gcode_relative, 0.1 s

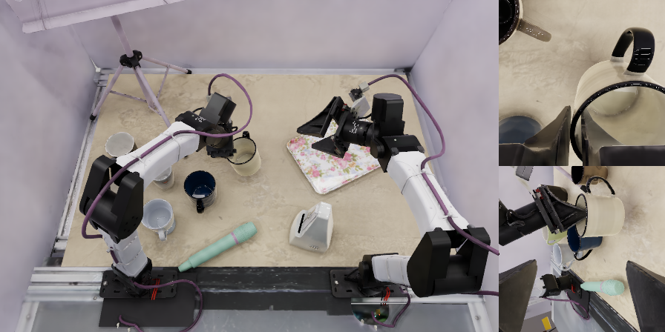R 321 -141 236, 51 74 -43, 4 -52 -85, 86. L 347 72 105, 42 -22 -88, -3 -97 22, 7. Camera -152 18 966, 47 -1 -88, 0 -100 0

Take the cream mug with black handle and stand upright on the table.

T1 G91 G1 X-0.1 Y-1.0 Z-0.2 A-0.7 B0.0 C0.0 S86.4
T2 G91 G1 X0.1 Y0.9 Z-3.0 A1.7 B-0.3 C0.0 S0.0
